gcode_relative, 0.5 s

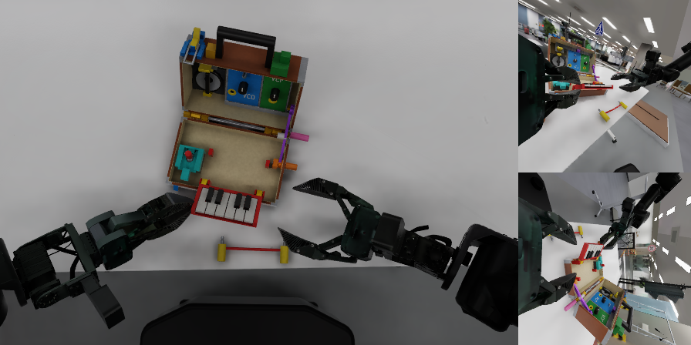R 378 -58 66, 32 88 -34, 94 -34 0, 72. L 379 113 65, 47 -81 -36, -52 8 -85, 14. Camera 303 -1 843, 17 -1 -98, 2 -100 2

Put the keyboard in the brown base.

T1 G91 G1 X0.0 Y0.0 Z0.0 A0.0 B0.0 C0.0 S72.2
T2 G91 G1 X-4.7 Y1.4 Z-10.2 A-2.4 B-12.1 C0.4 S0.0
